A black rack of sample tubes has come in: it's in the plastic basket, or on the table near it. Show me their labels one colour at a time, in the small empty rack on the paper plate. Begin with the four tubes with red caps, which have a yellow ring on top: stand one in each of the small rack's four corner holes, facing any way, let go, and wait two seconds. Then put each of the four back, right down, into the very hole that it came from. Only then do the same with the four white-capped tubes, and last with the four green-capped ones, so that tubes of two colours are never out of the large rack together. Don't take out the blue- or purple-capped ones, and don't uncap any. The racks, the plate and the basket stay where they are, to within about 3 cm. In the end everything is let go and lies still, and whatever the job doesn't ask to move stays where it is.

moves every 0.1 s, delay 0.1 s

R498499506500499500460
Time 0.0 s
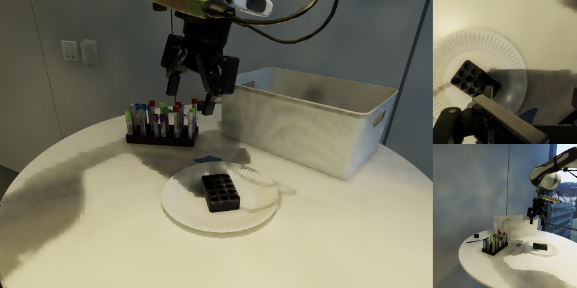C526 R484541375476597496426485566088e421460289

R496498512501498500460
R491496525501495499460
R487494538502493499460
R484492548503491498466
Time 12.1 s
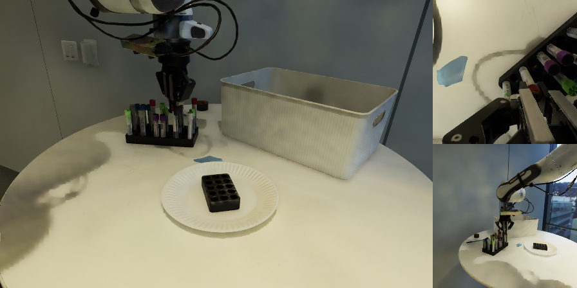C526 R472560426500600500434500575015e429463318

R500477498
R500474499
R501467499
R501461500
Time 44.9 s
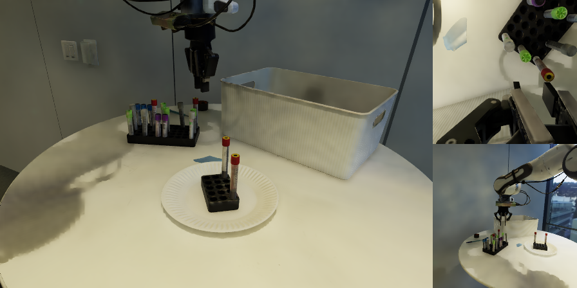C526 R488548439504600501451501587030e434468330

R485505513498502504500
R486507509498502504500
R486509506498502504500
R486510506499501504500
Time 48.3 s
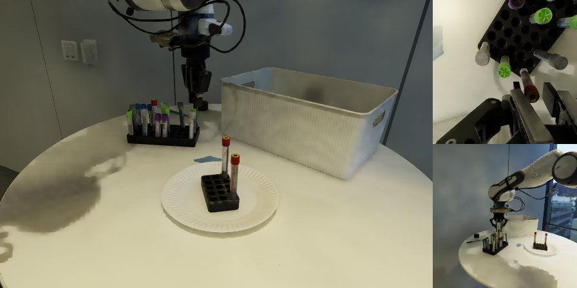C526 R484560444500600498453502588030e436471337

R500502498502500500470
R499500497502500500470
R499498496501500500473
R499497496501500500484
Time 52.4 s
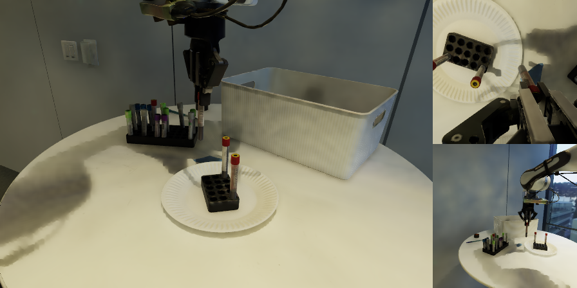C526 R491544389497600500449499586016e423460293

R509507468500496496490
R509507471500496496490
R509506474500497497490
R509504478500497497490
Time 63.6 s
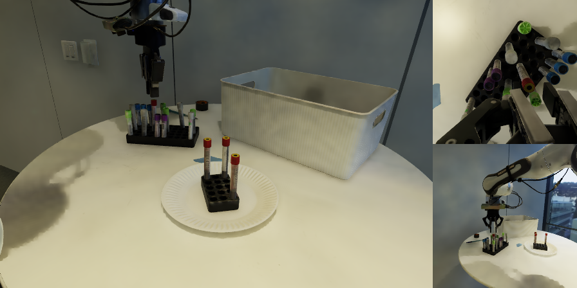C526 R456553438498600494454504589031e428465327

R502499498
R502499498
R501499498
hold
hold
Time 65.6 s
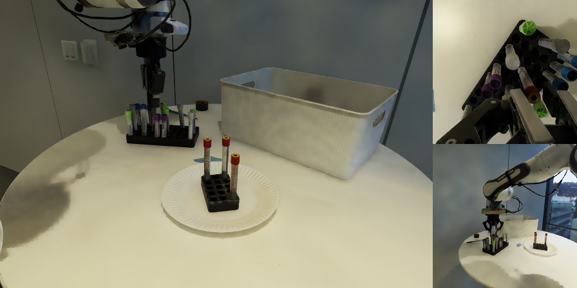C526 R456560438498600495454504589029e428466328

R501502500499500499473
R501501501500500500484
R501501501500500500485
R501501501500500500485
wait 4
R500497500499500500490
R500492500498500500490
R500488500
R500483500
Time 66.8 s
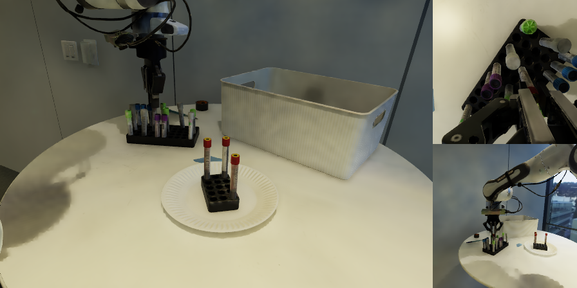C526 R456560438499600494454505589016e429466328

R499477500
R499472500
R499465499
R498458498
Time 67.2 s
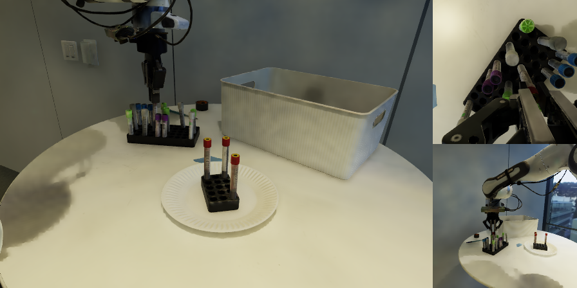C526 R457555439499600494454505589016e429466329

R499448494
R499440491
R505444478
R510452466
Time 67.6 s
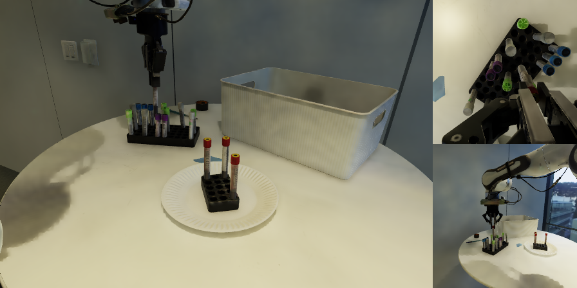C526 R457543439499600494454505589016e428466327

R513463461
R517472454498500501490
R518478449
R518482444
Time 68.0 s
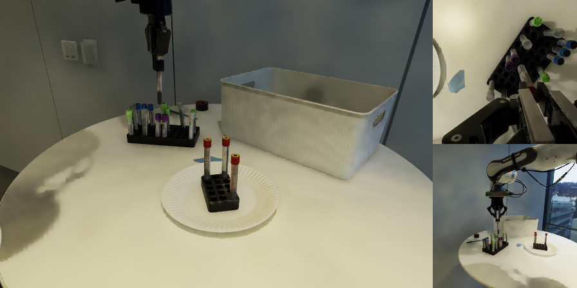C526 R462535433499600493457506590016e428464322

R510487454
R509488453500499501490
R509489450
R513489445501499501490
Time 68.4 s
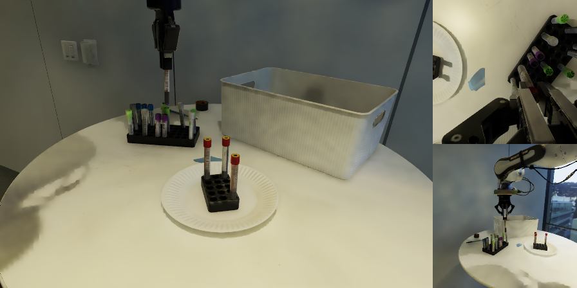C526 R468532423499600493458506590016e427462315

R509490454
R510491453503498501490
R510492452503498500490
R513493448504498500490
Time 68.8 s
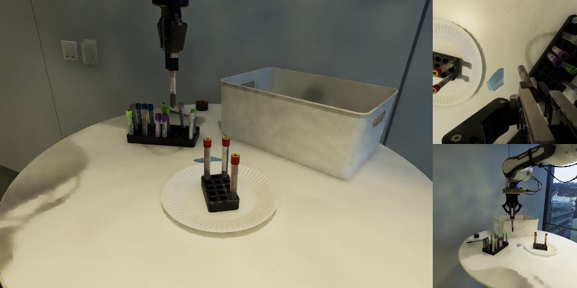C526 R474530410499600493459506591016e425460306

R510494457504498500490
R510495456505498500490
R511496455505498500490
R514497451505498500490
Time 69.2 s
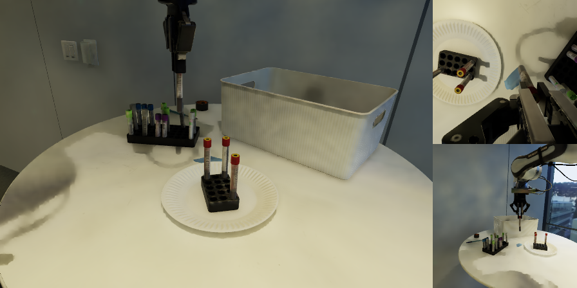C526 R479529399500600495460505592016e422460297

R510497460505498500490
R510497459504498500490
R511499457504498500490
R514500453503498500490
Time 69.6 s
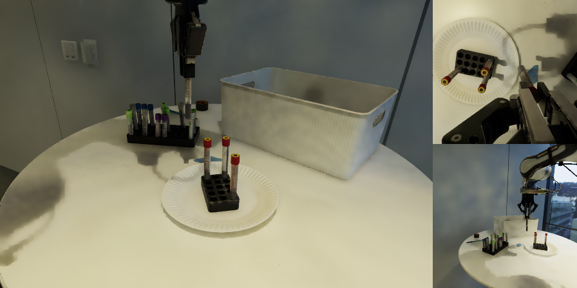C526 R484529389500600497462503592016e420460289

R510500463503498500490
R510502462503498500490
R511505461503498500490
R514508456503498501490
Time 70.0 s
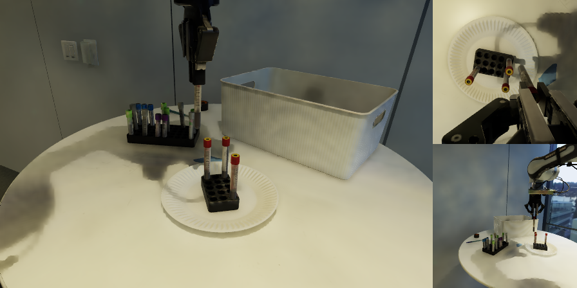C526 R489529379501600497463503593016e418461284

R515515454503498501490
R514521455503498501490
R512525458503498500490
R505519470503498500490
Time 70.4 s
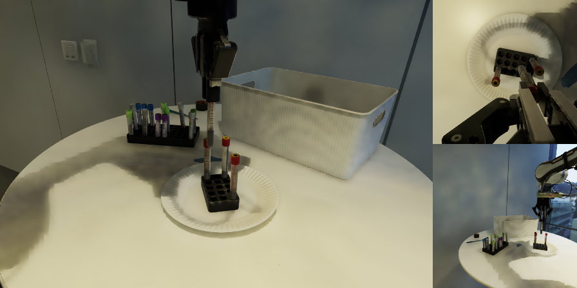C526 R495534367500600497464503593016e416462280

R501521478503497500490
R498522485503497500490
R498523487503497500490
R498522488503497500490
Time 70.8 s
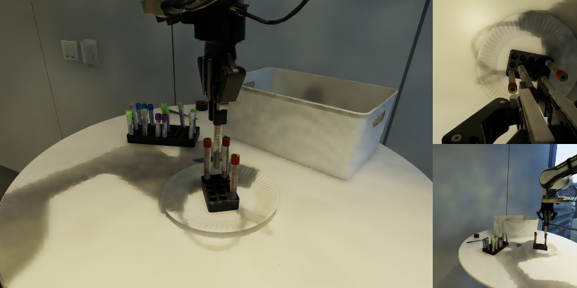C526 R498542362500600497464503593016e415463277

R498518489503497500490
R497511491503497500490
R497508492503497500490
R497506494503497500490
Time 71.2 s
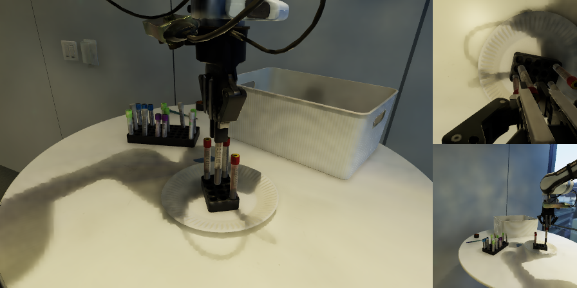C526 R498548360500600497464503593016e415463277

R496507494503497500490
R496507494503498501490
R496508494502498501490
R497507495502498500490
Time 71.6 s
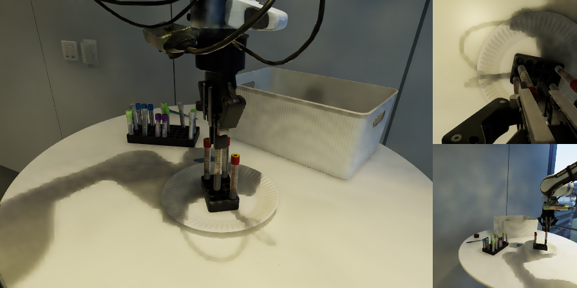C526 R498551360500600498464502593016e415463277

R497504495502498500490
R498501496502498500490
R498499496502498500490
R498498496502498500490
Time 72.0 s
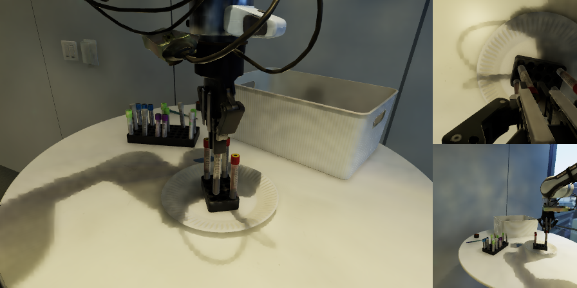C526 R498552360500600498464502593016e415463277

R498498496502498500490
R498498496502498500490
R498498496
R498499497
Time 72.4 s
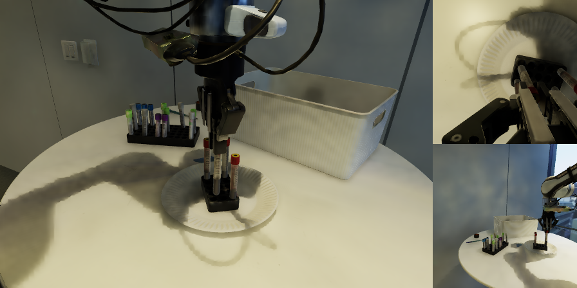C526 R498552359500600498463502593016e414463276

R498499499
hold
hold
hold
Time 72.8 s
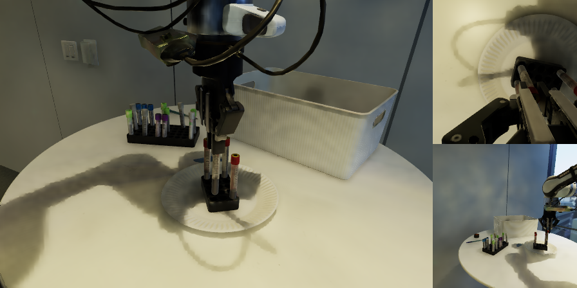C526 R497552358501600500462500592016e413463274

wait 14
R500500501
R499501502
R499503502
R498505502
R498506502
R498507501
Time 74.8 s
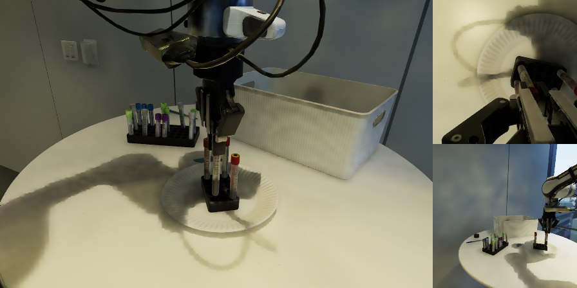C526 R497552359501600499462501592016e414463275

R497506501
R497504500
R497503500
R497503500
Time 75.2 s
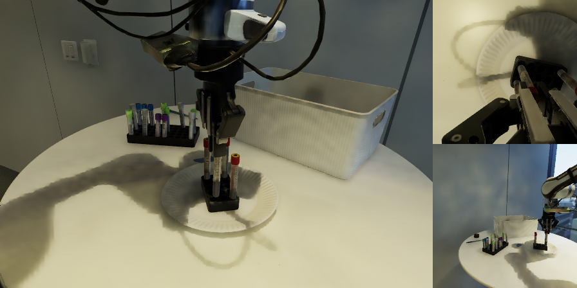C526 R497553359501600499462501592016e414463276

R497503500
R496503500
R497502500
R497501500
R498499500
R498499500
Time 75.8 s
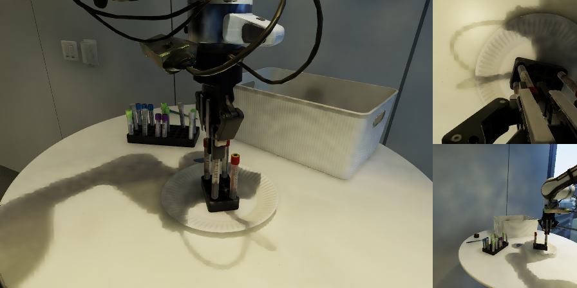C526 R497554359500600499461501592016e414463276

R499498500
R499498500
R499498499
hold
hold
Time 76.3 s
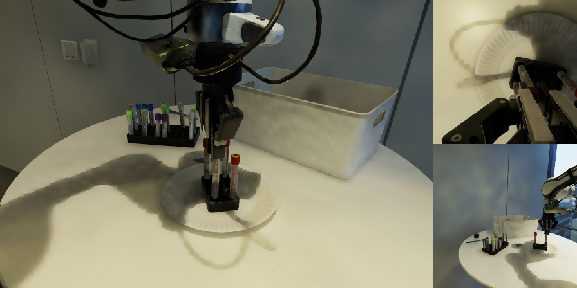C526 R497554359501600499462501592016e414463276

hold
hold
hold
hold
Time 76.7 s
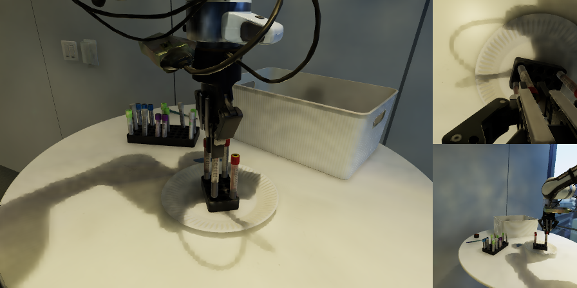C526 R497554359501600500462501592016e414463275

hold
R500503500
R500506500
R500506500
R501505501
R502503501
R502502501
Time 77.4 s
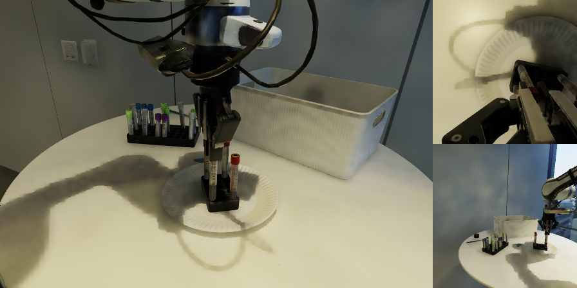C526 R496555359500600499462501592016e414463275

R502502501
R502502501
R502502501
R502501501
R502501500
